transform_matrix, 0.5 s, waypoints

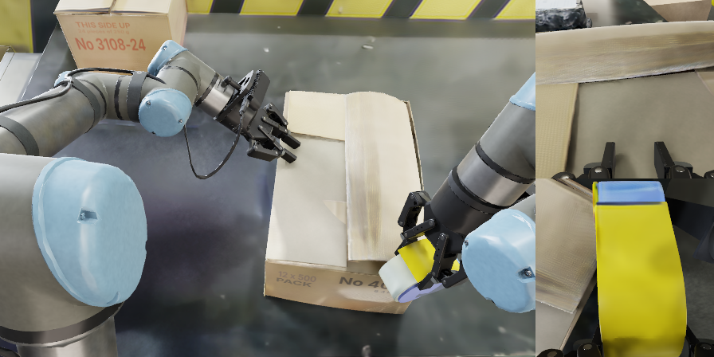R 269 -241 275, -19 23 -95, -93 -34 10, 56. L 576 -82 180, -21 -79 -57, -97 26 0, 36. Camera 3 0 855, 59 -4 -80, -2 -100 3
right matrix: 0.302 -0.934 -0.190 0.269 -0.910 -0.342 0.234 -0.241 -0.283 0.103 -0.953 0.275; gripper: 0.056
left matrix: -0.146 -0.966 -0.214 0.576 -0.551 0.259 -0.794 -0.082 0.822 0.002 -0.570 0.180; gripper: 0.036

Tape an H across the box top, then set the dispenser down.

right matrix: -0.143 -0.989 -0.032 0.292 -0.936 0.124 0.329 -0.304 -0.322 0.077 -0.944 0.278; gripper: 0.016
left matrix: -0.146 -0.966 -0.215 0.575 -0.552 0.260 -0.793 -0.081 0.821 0.003 -0.570 0.180
